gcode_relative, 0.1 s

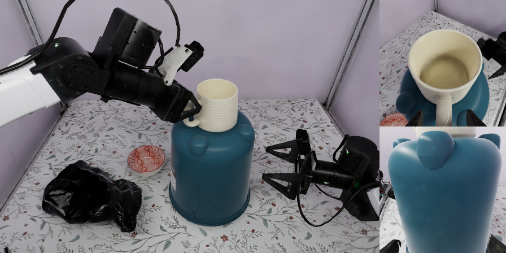R 254 -181 176, 30 95 -4, 95 -30 -2, 94. L 266 16 348, 48 -65 -59, -81 -59 0, 46. Camera -172 4 651, 77 2 -64, 1 -100 -1

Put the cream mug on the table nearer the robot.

T2 G91 G1 X0.5 Y-0.3 Z0.4 A-0.1 B-0.1 C0.0 S45.7
